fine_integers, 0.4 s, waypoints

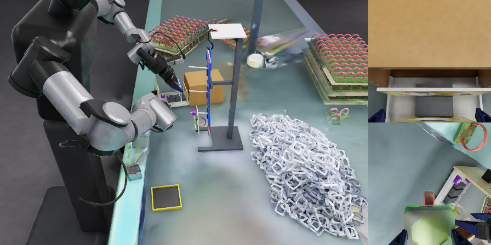R 315 34 135, -3 72 -69, -57 56 60, 40. L 389 338 82, 64 13 -76, 19 -98 -1, 80. Camera 384 -1032 962, 1 78 -63, 100 -2 -1
31472,3448,13495,-8256,25845,11149,3981,38887,33765,8177,-28663,-2742,-10558,7963

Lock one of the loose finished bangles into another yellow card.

31471,3437,13483,-8259,25838,11150,2782,38952,33706,8165,-28695,-2688,-10602,6800
